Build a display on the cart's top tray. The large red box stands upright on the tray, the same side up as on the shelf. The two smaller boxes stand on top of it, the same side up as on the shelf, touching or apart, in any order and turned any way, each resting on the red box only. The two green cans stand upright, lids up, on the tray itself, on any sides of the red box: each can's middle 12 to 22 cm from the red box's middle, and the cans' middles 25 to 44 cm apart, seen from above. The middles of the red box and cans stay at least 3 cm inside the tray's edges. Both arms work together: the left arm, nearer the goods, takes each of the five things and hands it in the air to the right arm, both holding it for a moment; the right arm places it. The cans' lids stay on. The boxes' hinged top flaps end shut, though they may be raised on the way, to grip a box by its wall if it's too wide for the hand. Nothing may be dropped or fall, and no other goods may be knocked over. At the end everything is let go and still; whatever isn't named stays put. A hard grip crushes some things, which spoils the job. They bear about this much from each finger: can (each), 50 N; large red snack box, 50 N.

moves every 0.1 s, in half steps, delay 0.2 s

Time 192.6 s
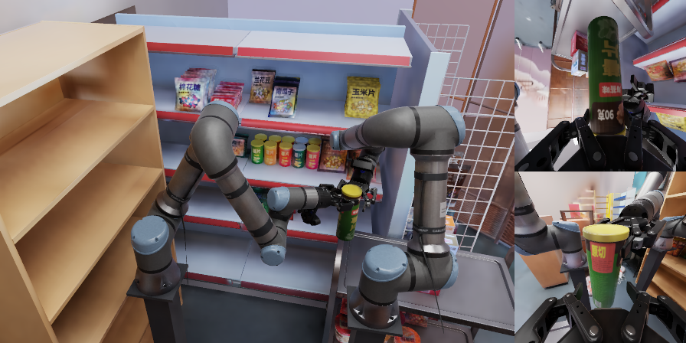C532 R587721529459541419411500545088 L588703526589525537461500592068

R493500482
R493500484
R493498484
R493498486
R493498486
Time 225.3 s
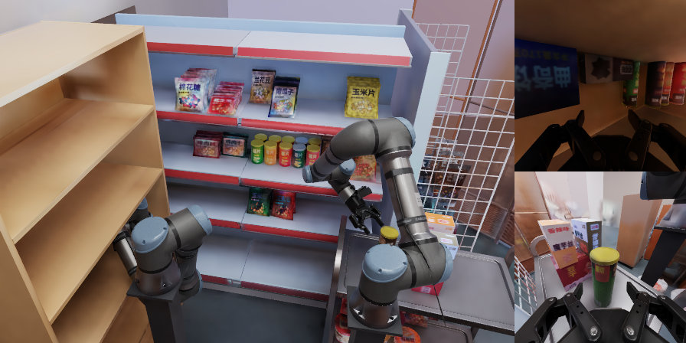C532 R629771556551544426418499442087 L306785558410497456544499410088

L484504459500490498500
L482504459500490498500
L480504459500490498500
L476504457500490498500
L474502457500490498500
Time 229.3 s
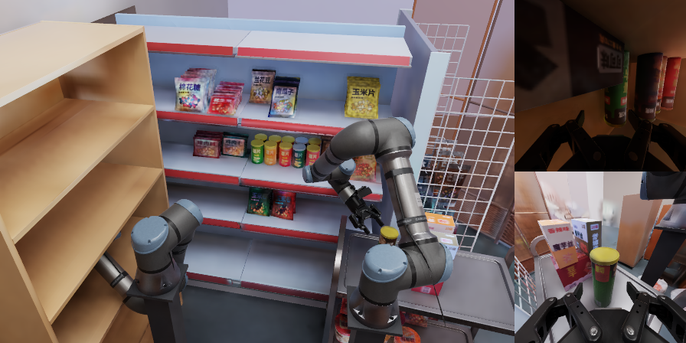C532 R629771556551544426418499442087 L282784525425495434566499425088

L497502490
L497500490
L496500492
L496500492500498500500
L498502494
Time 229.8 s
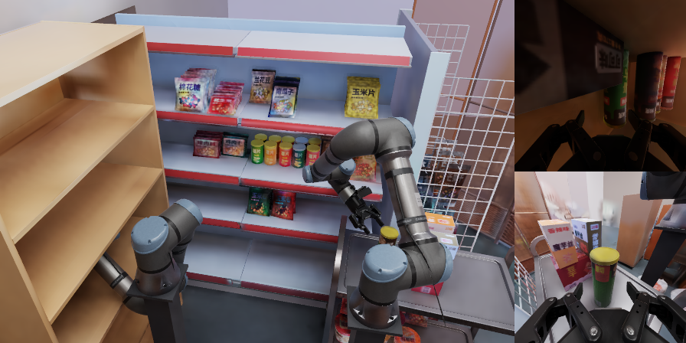C532 R629771556551544426418499442087 L282784523425495434566499425088

L498502494
hold
hold
hold
hold
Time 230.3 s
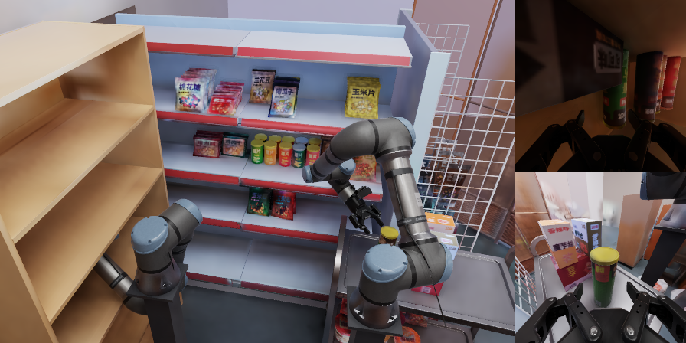C532 R629771556551544426418499442087 L281784522426495433567499426088

hold
L497502488
L497504476502498498500
L494506466502496498500
L494506458502494498500
L492506454502494498500
L492504462
L492508462504498498500
L492510462504500496500
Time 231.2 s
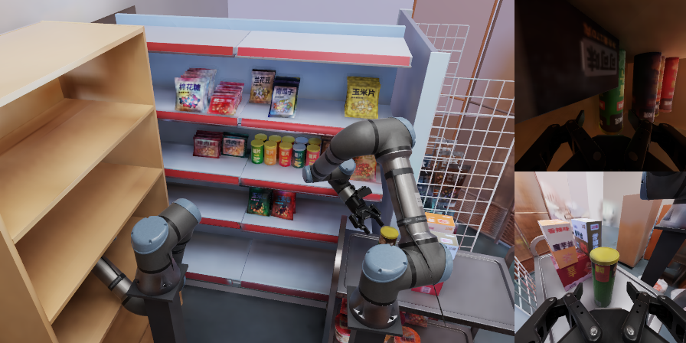C532 R629771556551544426418499442087 L280785517427496431569499427088

L492514460506500494500
L492514460506502494500
L494512466504502494500
L492512470506504494500
L493514474506506494500
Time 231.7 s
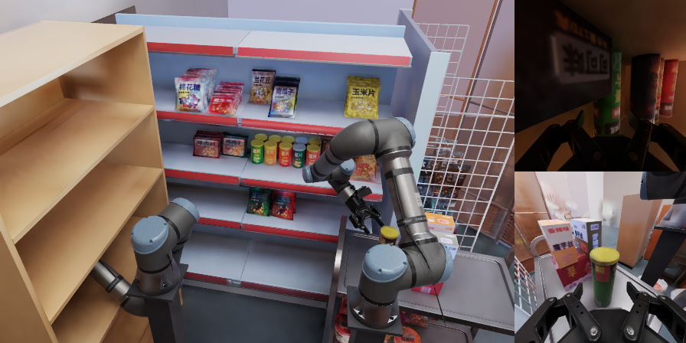C532 R629771556551544426418499442087 L279787511428499431569499428088

L491516476506506494500
L491516478508508494500
L493514484506506494500
L493514486506506494500
L493512488504506494500
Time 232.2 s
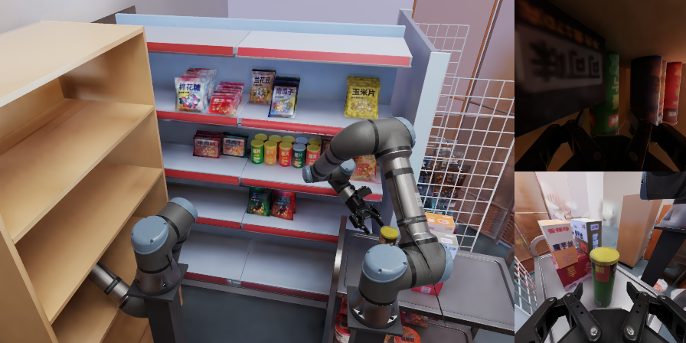C532 R629771556551544426418499442087 L277789507426504433567499426088

L491512488504506496500
L491510488504506496500
L491510488504506496500
L492510490504506496500
L494508492504504498500
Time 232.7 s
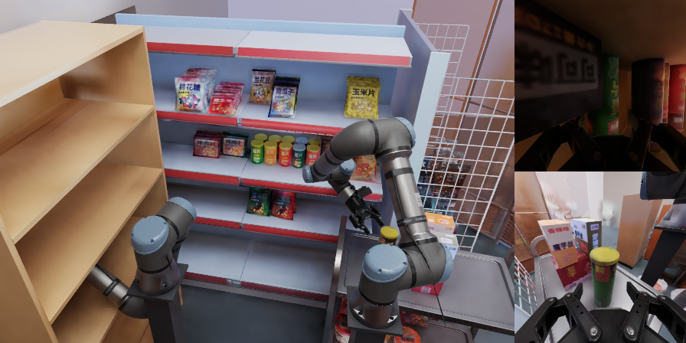C532 R629771556551544426418499442087 L276790506424507435565499424088

L494506494
L494504494502504498500
L494504494
L494504496
L496504496
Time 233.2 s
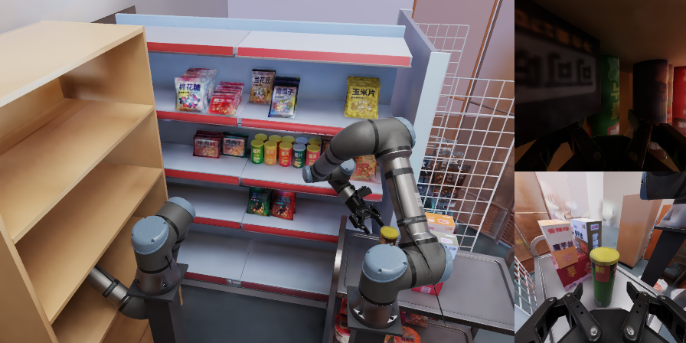C532 R629771556551544426418499442087 L275791504423509437563499422088

L496504496502502500500
L496504496
L496504496
L496504496502502500500
L494504496
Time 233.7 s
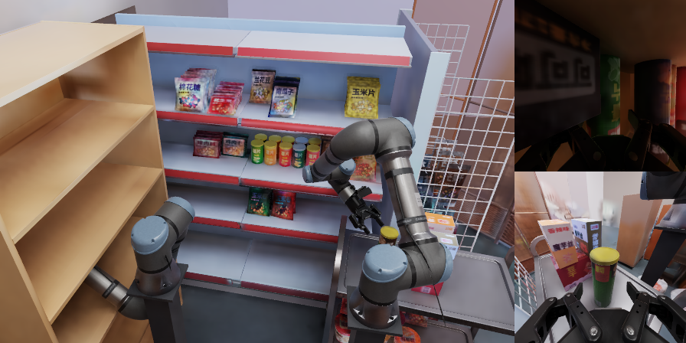C532 R629771556551544426418499442087 L274792504422509438562500422088

L494504496500504498500
L494502494
L496502494
L496502496
L498502498
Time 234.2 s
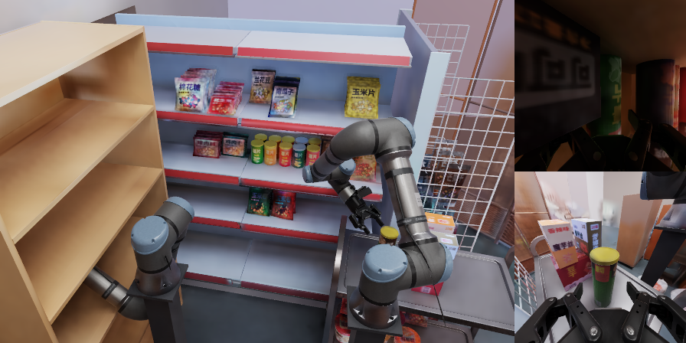C532 R629771556551544426418499442087 L273792503421510439561500421088

hold
hold
hold
L502502500502502500460
L502502500502500500460
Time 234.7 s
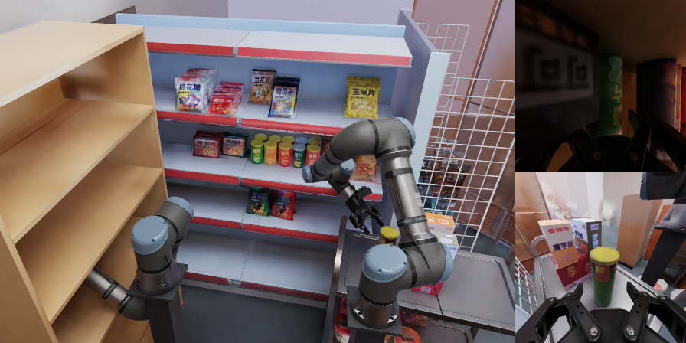C532 R629771556551544426418499442087 L272792503421510439561499421088

L502500500502500500460
hold
L500500500500500500460
L500500500500500500460
L500500500500500500460
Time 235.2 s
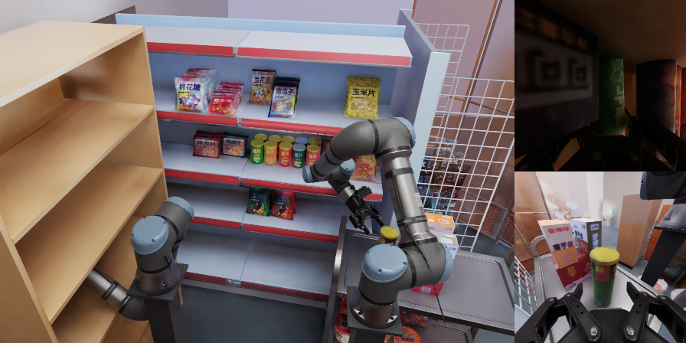C532 R629771556551544426418499442087 L272792503421510440561500421068

L500500500500500500460
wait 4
L506486504496496504490
L512474507495490510490
L521468511491484512490
L527466515487478513490
L533472514480476505490
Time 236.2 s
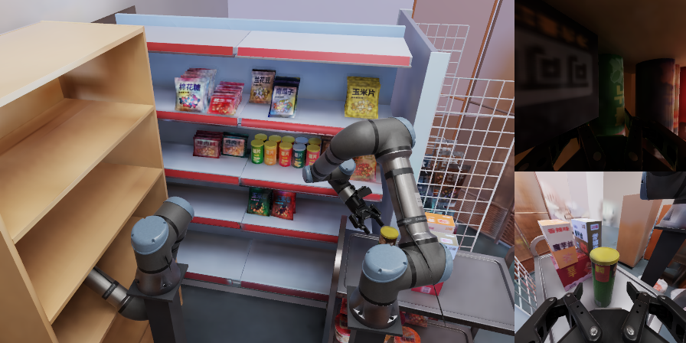C532 R629771556551544426418499442087 L273791503422508438563500422068

L539476514476474497490
L535484510478478495490
L539490510477482487490
L540494508479484483490
L540498508481488479490
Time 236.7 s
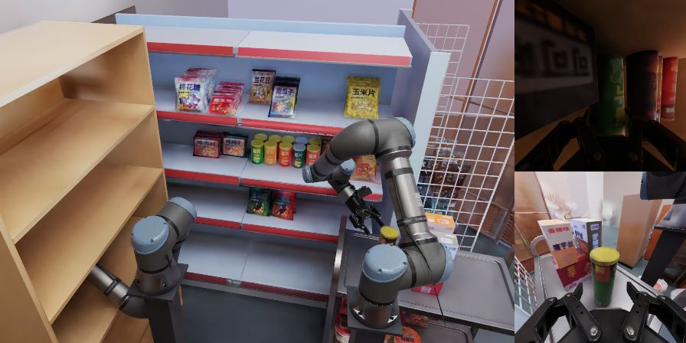C532 R629771556551544426418499442087 L278787505430500428572493431068

L543502510481490477490
L543502512483494477490
L539502512485496481490
L537502516487498481490
L539502520489500483490
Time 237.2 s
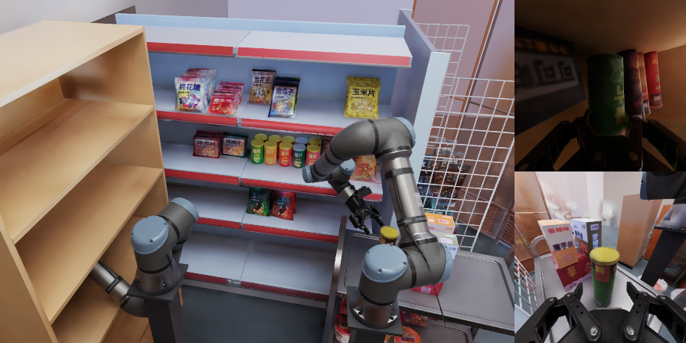C532 R629771556551544426418499442087 L285787506434500425573478436068

L535504520489500485490
L533502526491502486490
L532502530491504486490
L530502535493506488490
L526502539493508490490
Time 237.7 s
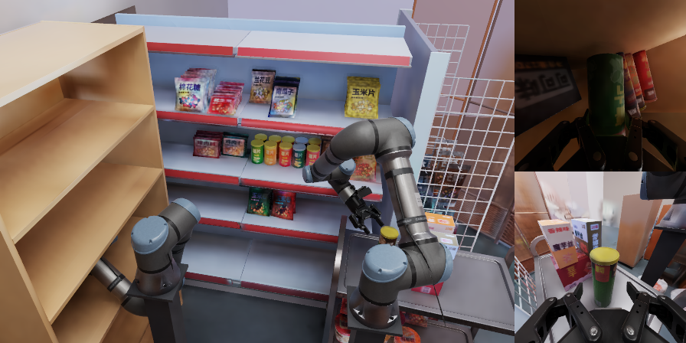C532 R629771556551544426418499442087 L290788509434501425571468437068

L522502543494510492490
L518502545496510492490
L516502545496512494490
L514502547496512494490
L512500547496512496490
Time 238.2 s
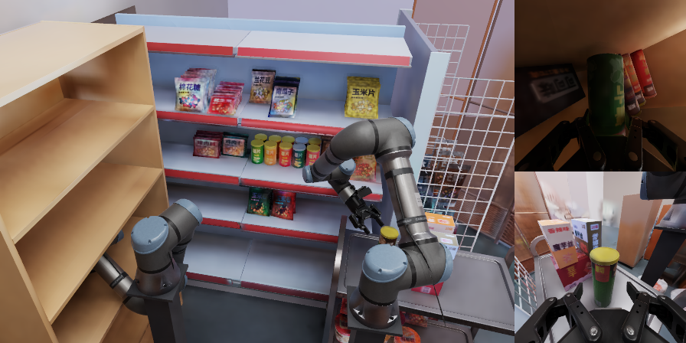C532 R629771556551544426418499442087 L293788515431502428567463435068

L511500550496512496490
L509500552496512498490
L509500552498512498490
L506500542498510498490
L506500542498510500490
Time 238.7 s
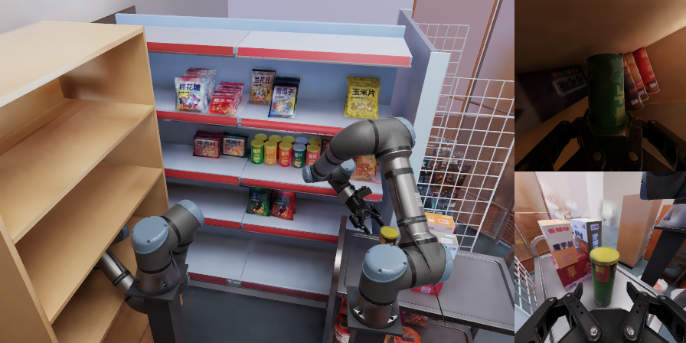C532 R629771556551544426418499442087 L295788522427502432562460432068

L506498542500512500490
L506498546500512500490
L506498540500510500490
L506498542500510502490
L506498544500510502490
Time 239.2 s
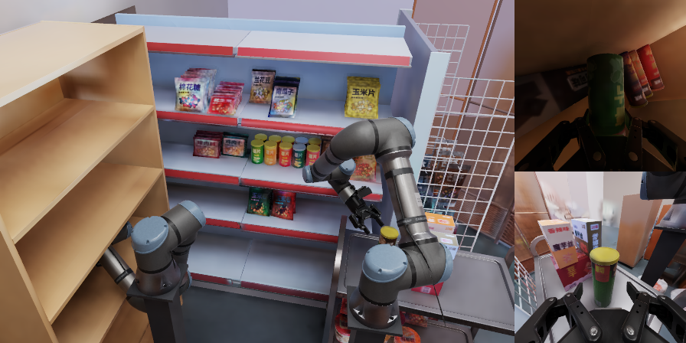C532 R629771556551544426418499442087 L296788528423502436558460429068

L506498548502512504490
L506498546502512504490
L506498548502512504490
L508498548504512506490
L508496548504512506490
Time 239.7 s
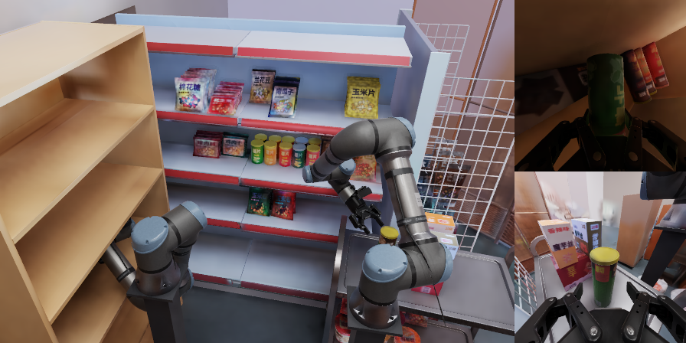C532 R629771556551544426418499442087 L297788535420501440554461426068

L508496548504512506490
L510496548506512508490
L510496548506512508490
L513496549508512508490
L513496549508512508490
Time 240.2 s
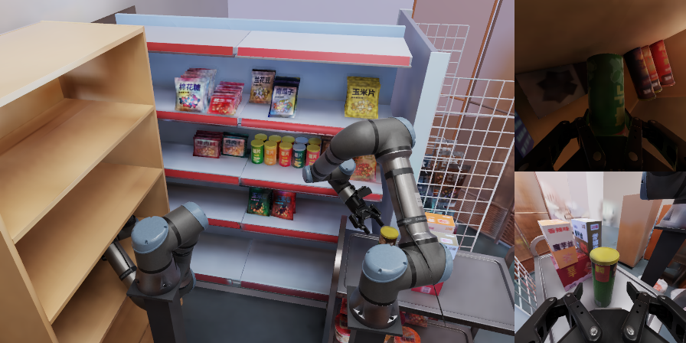C532 R629771556551544426418499442087 L298787541416500445551464422068

L517496549510512507490
L518496547510512509490
L520496547510512509490
L520496547510510509490
L518496539510508507490
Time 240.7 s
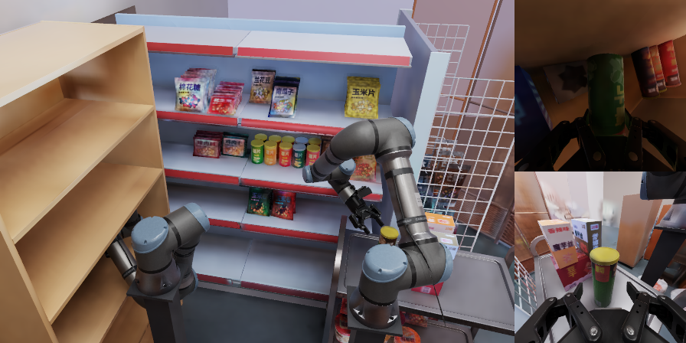C532 R629771556551544426418499442087 L301787548413499450548470417068

L520496539510508507490
L522496537510508507490
L522496541510510507490
L524494543510510507490
L522496537508510506490
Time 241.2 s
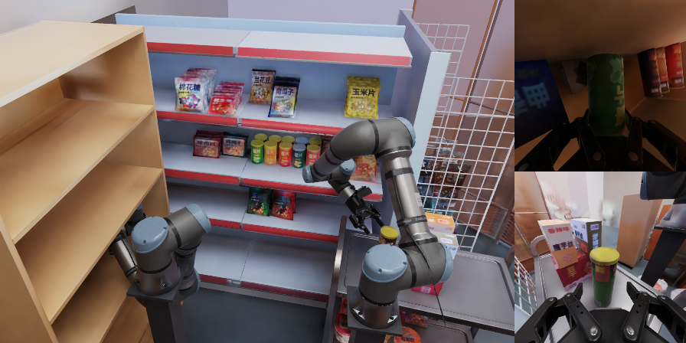C532 R629771556551544426418499442087 L304786554411498454545476414068

L520496539508510506490
L518496539510510507490
L516496541510512507490
L514496541510512507490
L514496539508512506490
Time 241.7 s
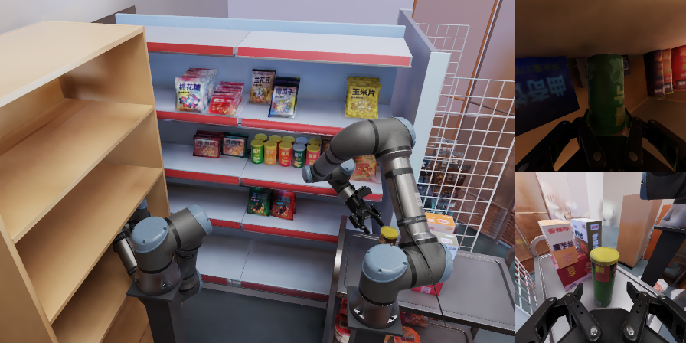C532 R629771556551544426418499442087 L307785560409497459541482411068

L512496533506510506490
L512496531506508504490
L511496527506508504490
L513498525506506504490
L511498523504506504490
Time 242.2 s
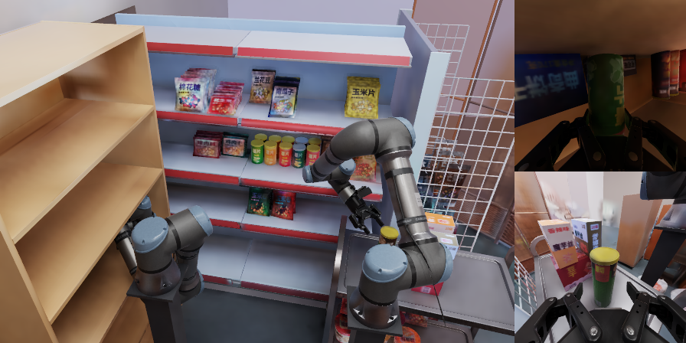C532 R629771556551544426418499442087 L309785565407496463537486408068

L511498521504506504490
L511498519504506502490
L511498517502506502490
L509498516502506502490
L509498514
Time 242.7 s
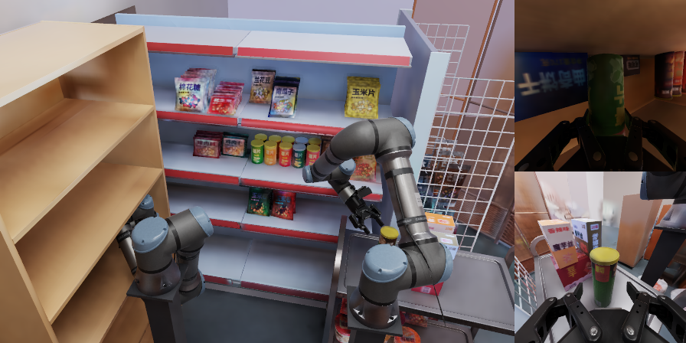C532 R629771556551544426418499442087 L310785568406495466534489407068

L509498514502504502490
L507498512
L507500512
L507500510502502502490
L507500510
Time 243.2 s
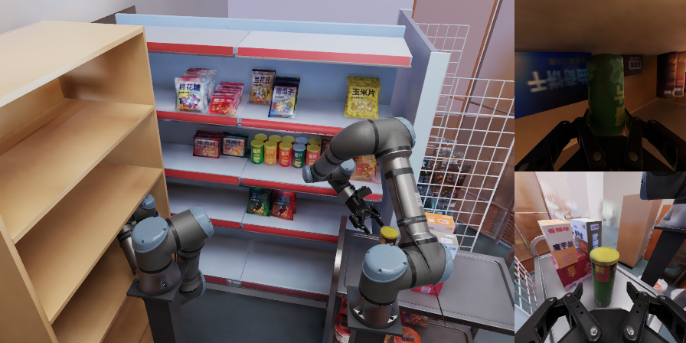C532 R629771556551544426418499442087 L311784570405495468532490406068

L505500510502502502490
L504500508
L504500508502504500490
L504500508
L505500510
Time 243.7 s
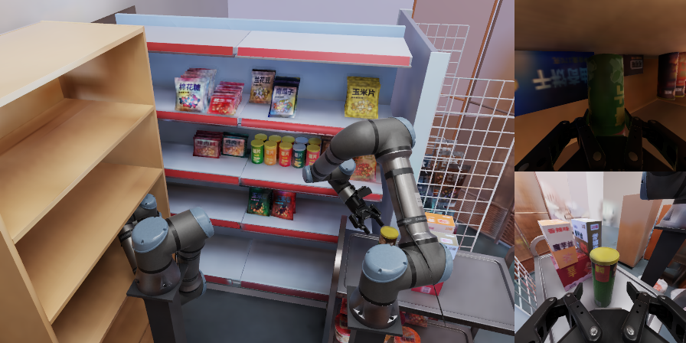C532 R629771556551544426418499442087 L312784571405495469532491406068

L507500510502504500490
L505498510
L505498510
L502498508
L502498506
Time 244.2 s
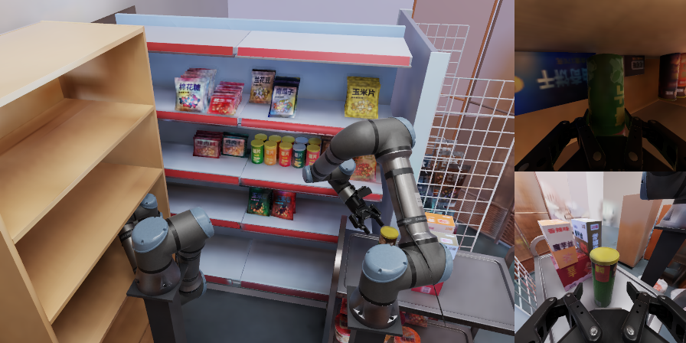C532 R629771556551544426418499442087 L313784572405495470530492405068

L502498504
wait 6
L511502511502504500490
L542506540504514498490
L590510580506528494490
L646514619507542490490
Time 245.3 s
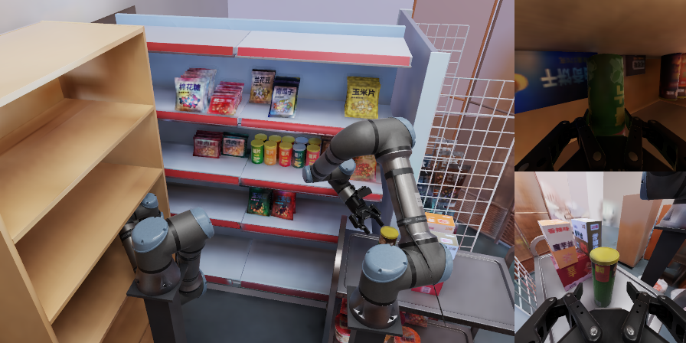C532 R629771556551544426418499442087 L314784574404495471529492405068

L695514642509554486490
L666512616507544488490
L688510613507548486490
L695508598505548484490
L695506588505546484490
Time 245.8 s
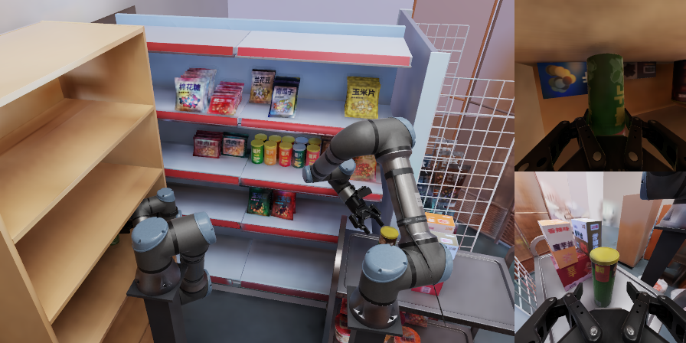C532 R629771556551544426418499442087 L336786591400501493507495400068

L666504568503538486490
L618502544503526490490
L571500524502516494490
L539500512502508498490
L518500505
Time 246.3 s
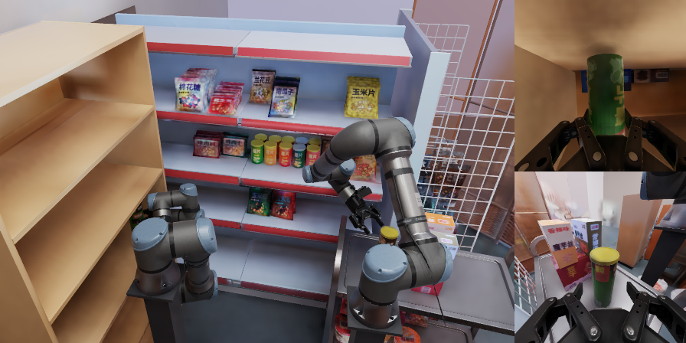C532 R629771556551544426418499442087 L360787602401508513487498401068

L508500504
hold
hold
hold
hold
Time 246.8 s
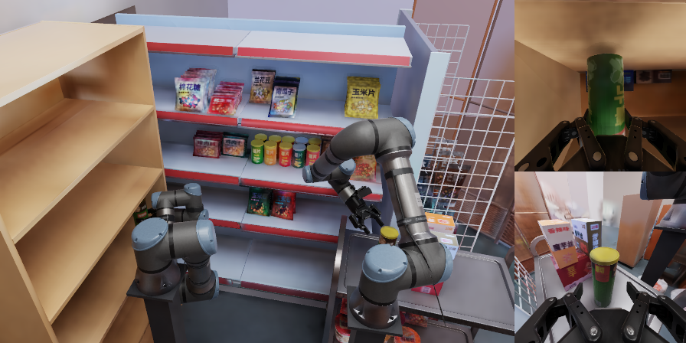C532 R629771556551544426418499442087 L363786603401509514485498401068

hold
L512498499498506498490
L548492502494522492490
L600484499489546485490
L654482490485566477490
L691484474482580471490
L700490458482580469490
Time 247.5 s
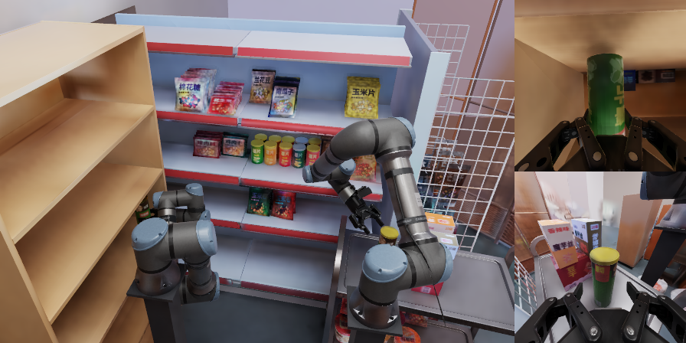C532 R629771556551544426418499442087 L370785603404512525474497403068

L672496453485566473490
L622500460489546481490
L575502472491528486490
L539502484496516492490
L520502491498508496490
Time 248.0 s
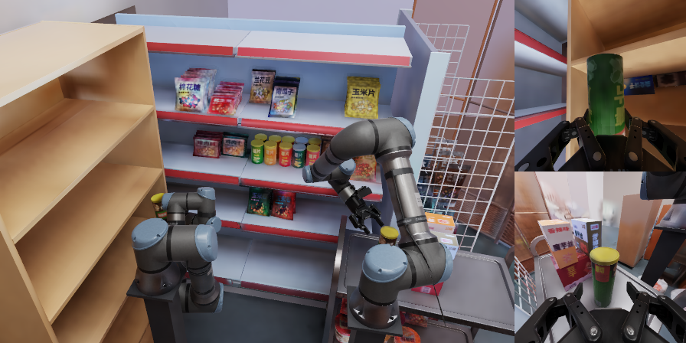C532 R629771556551544426418499442087 L394784597420527554443495418068

L510500495
L504500498
hold
hold
hold
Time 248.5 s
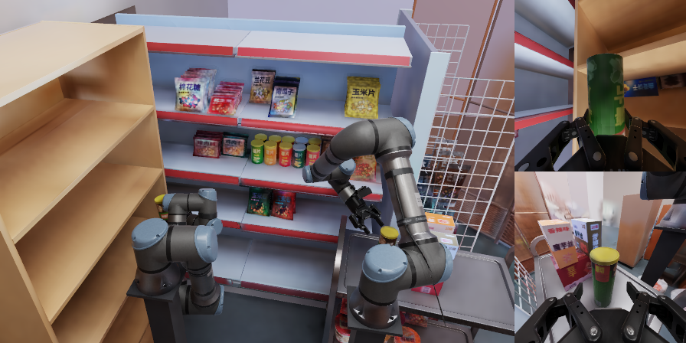C532 R629771556551544426418499442087 L397784596423529556440495420068

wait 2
L504498508500502500490
L521490523500508498490
L549478550500520496490
L584462578502536492490
L625442604501552490490
L668420622501566488490
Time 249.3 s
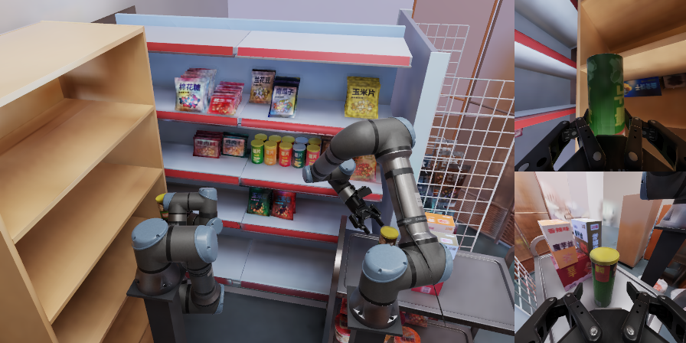C532 R629771556551544426418499442087 L400782600426530560436496423068

L711396631503580486490
L675412601503566490490
L707394596503574490490
L740374580505582490490
L699394560506568492490
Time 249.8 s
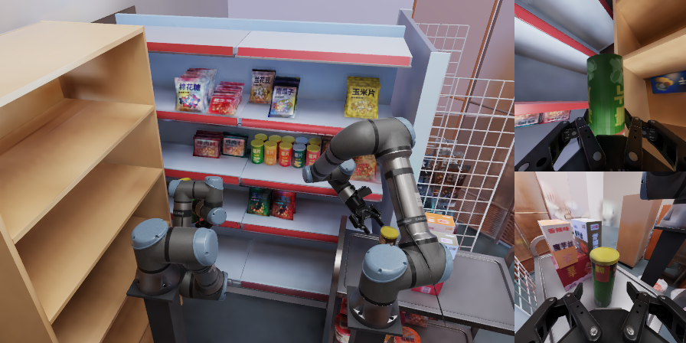C532 R629771556551544426418499442087 L425770617452533582414502449068

L739368544508580492490
L679400525506560494490
L721372507508574494490
L759344481512586495490
L715368477510572495490
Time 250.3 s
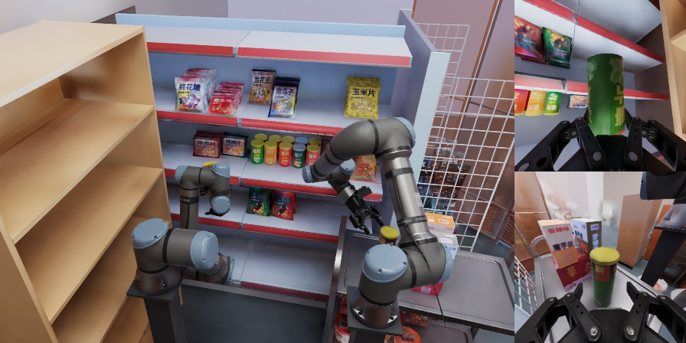C532 R629771556551544426418499442087 L456753625487532594402507484068

L746342447514584495490
L682380453510562497490
L708356419514572497490
L724336384518582497490
L683366399514568497490
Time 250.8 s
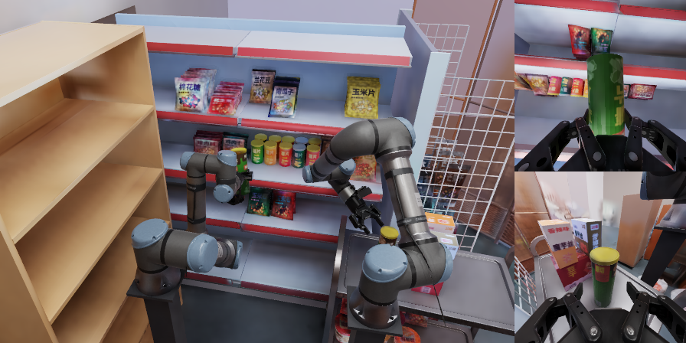C532 R629771556551544426418499442087 L490733620525526593403509524068

L694350368518576497490
L686346342520578497490
L646376370516562499490
L641372351518564499490
L626376343518560499490
